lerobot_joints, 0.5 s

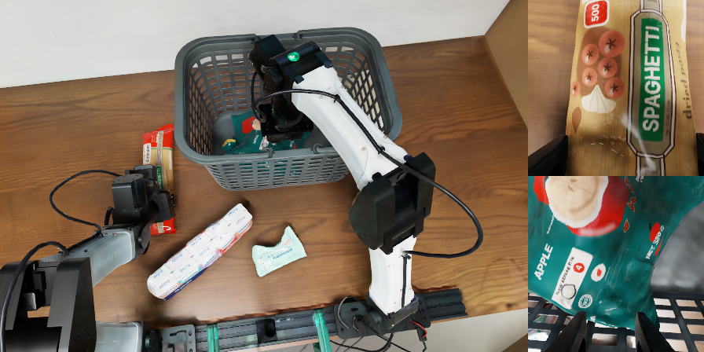R joints 23 119 117 -82 -1 24, 385 -82 182, 10 4 -99, 1 -100 -4, 30. L joints -4 91 28 12 -2 -4, 342 236 25, 63 -1 -77, 0 -100 1, 75. Camera 21 -1 830, 39 -5 -92, -13 -99 0
{"right_j1.pos": 22.9, "right_j2.pos": 119.1, "right_j3.pos": 117.2, "right_j4.pos": -81.8, "right_j5.pos": -0.6, "right_j6.pos": 23.5, "right_grip.pos": 28, "left_j1.pos": -4.1, "left_j2.pos": 91.4, "left_j3.pos": 28.1, "left_j4.pos": 12.0, "left_j5.pos": -1.6, "left_j6.pos": -4.3, "left_grip.pos": 68}

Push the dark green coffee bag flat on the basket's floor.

{"right_j1.pos": 22.7, "right_j2.pos": 118.5, "right_j3.pos": 108.8, "right_j4.pos": -74.6, "right_j5.pos": -1.2, "right_j6.pos": 23.3, "right_grip.pos": 27, "left_j1.pos": -4.1, "left_j2.pos": 91.4, "left_j3.pos": 28.1, "left_j4.pos": 12.0, "left_j5.pos": -1.8, "left_j6.pos": -4.3, "left_grip.pos": 32}
